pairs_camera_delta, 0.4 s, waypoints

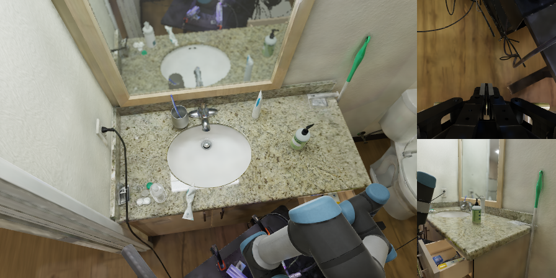R 622 387 1171, 4 68 74, -99 13 -6, 1. Camera 1213, 0 -45 -89

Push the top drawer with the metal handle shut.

position x=+0 y=+9 z=+18 rotation rx=-0.2 ry=-0.4 rz=+0.2 grip=-1
